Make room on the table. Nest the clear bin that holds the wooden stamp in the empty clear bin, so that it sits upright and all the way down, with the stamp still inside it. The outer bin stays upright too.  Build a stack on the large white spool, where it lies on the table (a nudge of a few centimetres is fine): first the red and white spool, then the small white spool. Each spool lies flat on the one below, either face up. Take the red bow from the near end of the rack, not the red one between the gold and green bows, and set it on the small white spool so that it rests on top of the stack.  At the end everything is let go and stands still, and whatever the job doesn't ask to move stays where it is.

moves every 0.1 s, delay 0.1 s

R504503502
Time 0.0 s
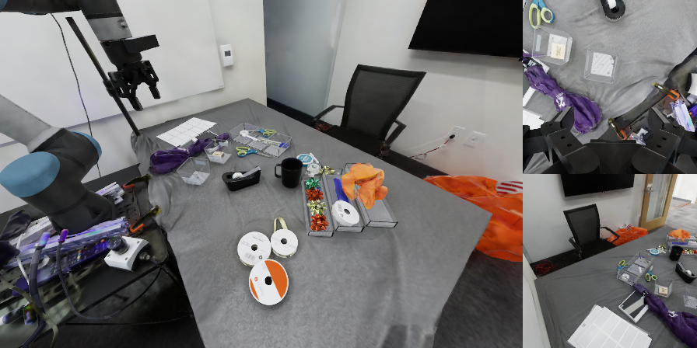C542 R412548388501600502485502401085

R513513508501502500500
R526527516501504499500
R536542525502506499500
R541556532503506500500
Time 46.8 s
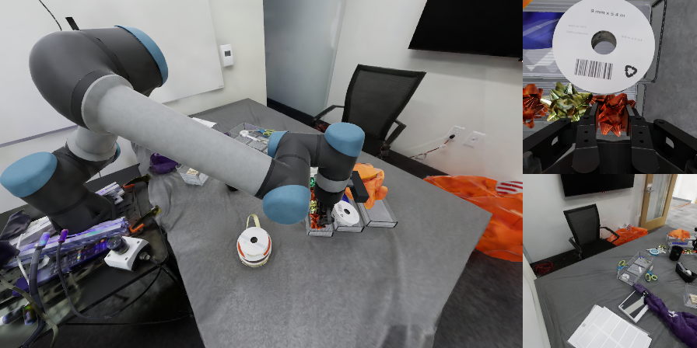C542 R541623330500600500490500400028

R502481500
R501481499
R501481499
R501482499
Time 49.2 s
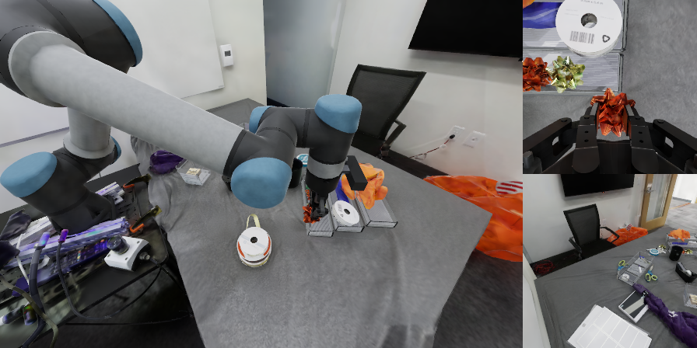C542 R532607325500600500490500400027

R423498471
R421500477
R426502483
R439504490
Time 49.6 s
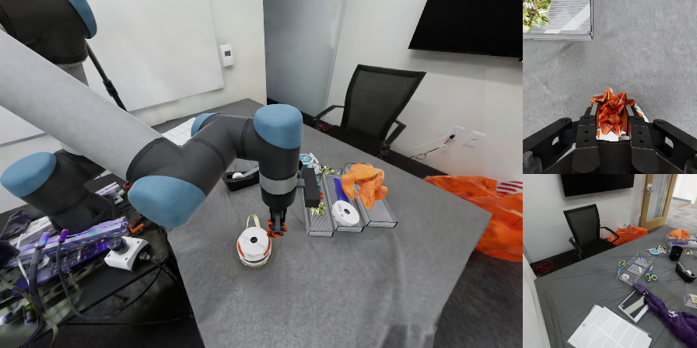C542 R503606314500600500490500400027

R460504494
R482503498
R495501499
hold
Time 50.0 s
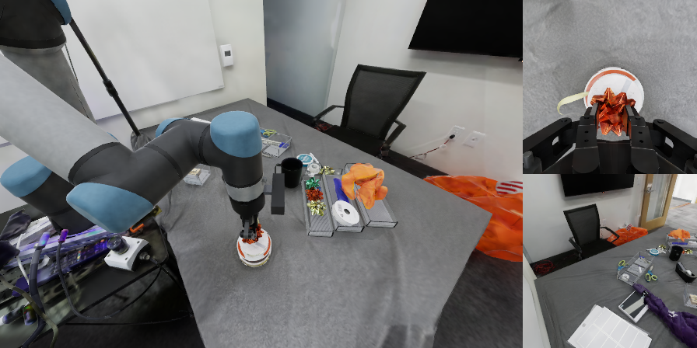C542 R489607312500600500490500400027

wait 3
R499505501
R500508501
R500509500
R500507500
R499505501500500501540
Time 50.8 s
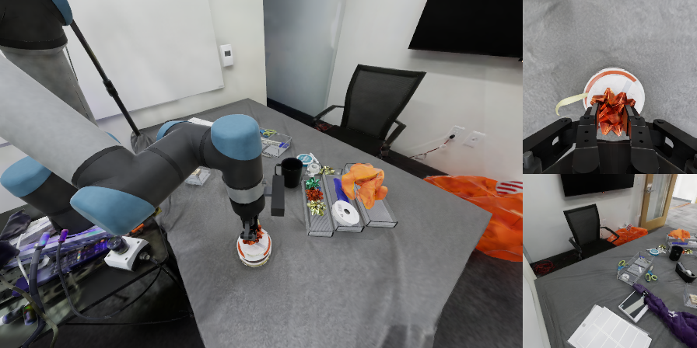C542 R489608312500600500490500400027

R499504501500500501540
R499503501500500500540
R500503500500500500540
R500503501500500500538
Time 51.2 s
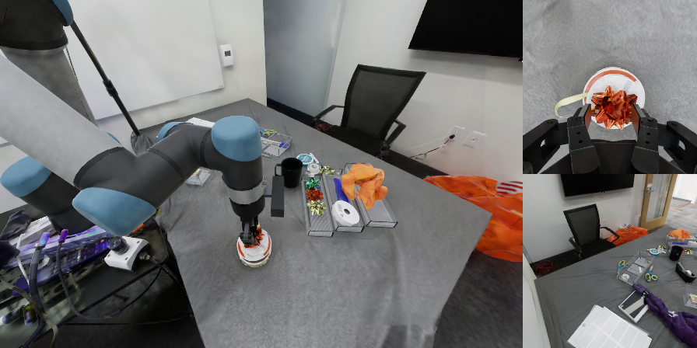C542 R489609312500600500490500400053

R500501500500500501526
R500500500500500500514
hold
hold
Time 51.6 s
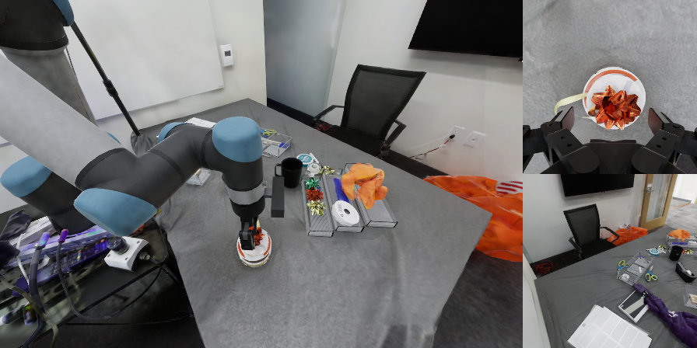C542 R489610312500600500490500400085

hold
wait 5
R500494500
R500488500
R500483500
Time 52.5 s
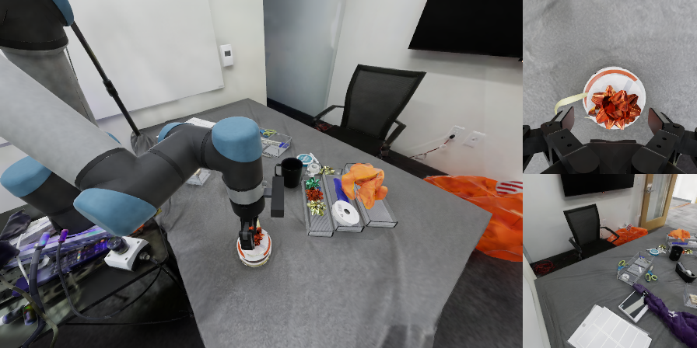C542 R489609312500600500490500400085

R501482500
R501481500
R501481500
R501481500
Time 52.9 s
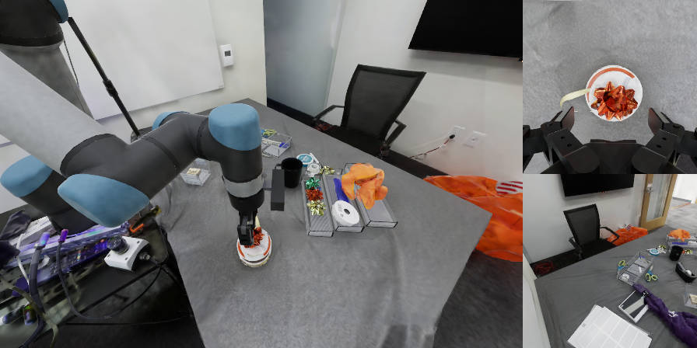C542 R489603312499600500490500400085

R501481500
R501480500
R501480500
R501487500
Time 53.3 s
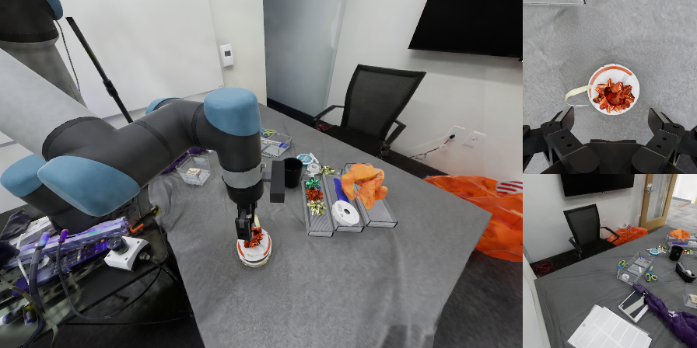C542 R489597313499600500490500400085

R501493500
R501497500
R501497500
R501497500
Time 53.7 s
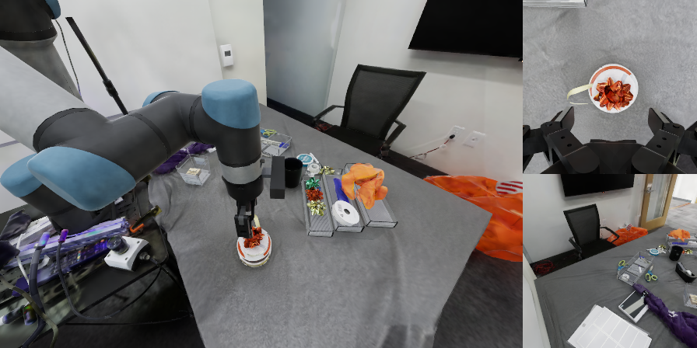C542 R489595312500600500490500400085

hold
hold
hold
hold
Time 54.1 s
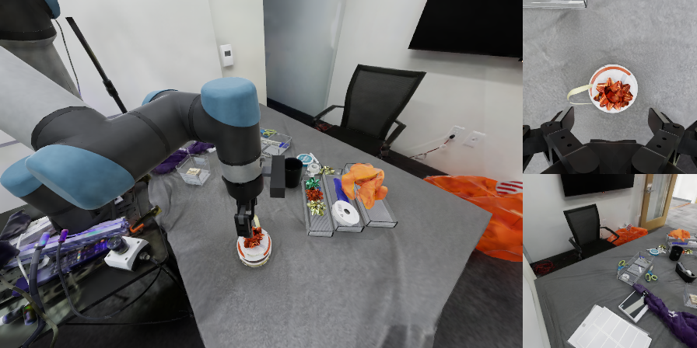C542 R489595312500600500490500400085

hold
hold
hold
hold
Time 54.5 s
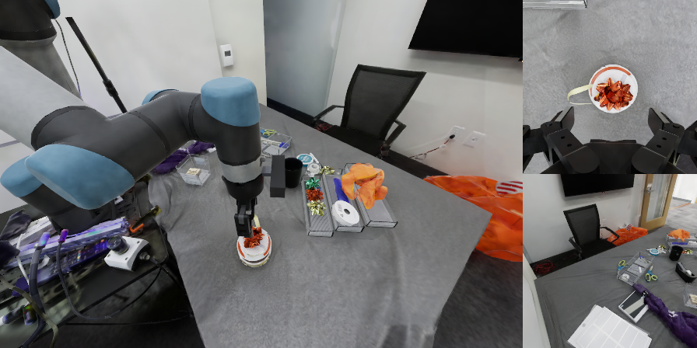C542 R489595312500600500490500400085

hold
hold
hold
hold
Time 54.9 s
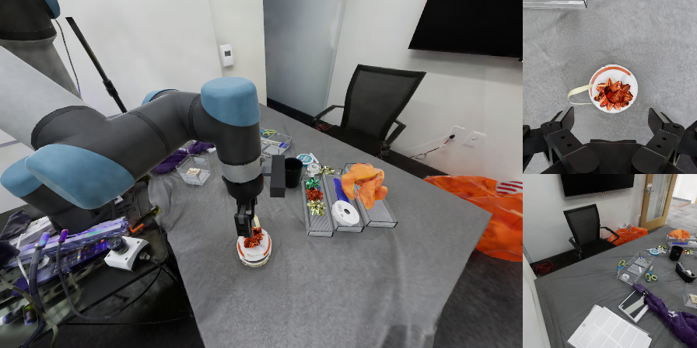C542 R489595312500600500490500400085

hold
hold
hold
hold
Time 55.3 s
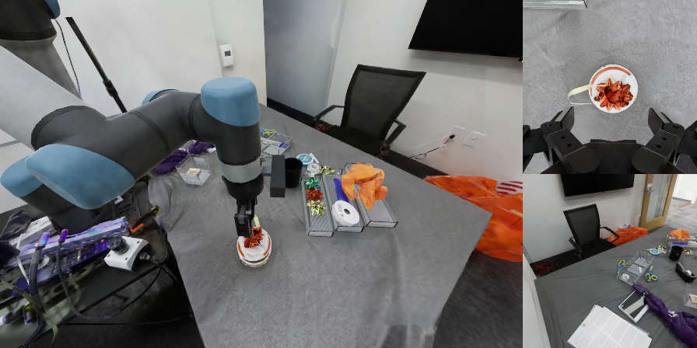C542 R489595312500600500490500400085

done
